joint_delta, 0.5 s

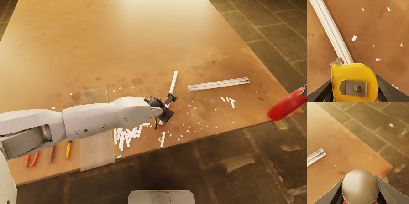R joints -26 -89 55 101 -106 0 -37, 559 -636 274, 71 -40 -58, -49 -87 1, 40. L joints 55 37 -92 -96 85 41 -28, 529 0 81, 30 -29 -91, -69 -73 0, 54. Torso joints -177. Base. Head 0 58. Camera 159 63 810, 52 0 -85, 0 -100 0

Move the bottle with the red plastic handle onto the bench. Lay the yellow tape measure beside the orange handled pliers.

R499509499529512500480460 L500588497451481479530459 B500500500
